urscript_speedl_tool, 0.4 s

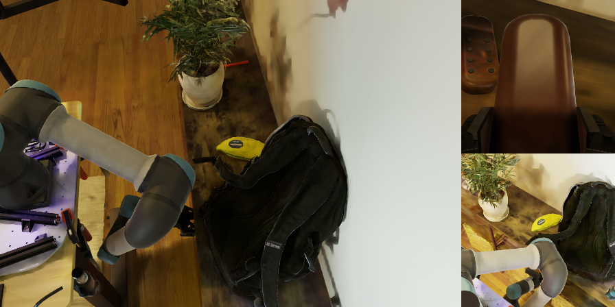R -109 1232 524, 86 51 -3, 14 -29 -95, 46. Camera 1333, 0 82 57, 100 0 0

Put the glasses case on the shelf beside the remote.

speedl(in_tool([-0.012, 0.003, 0.182, 0.35, -0.14, 0.11]), a=5)
rq_move(237)
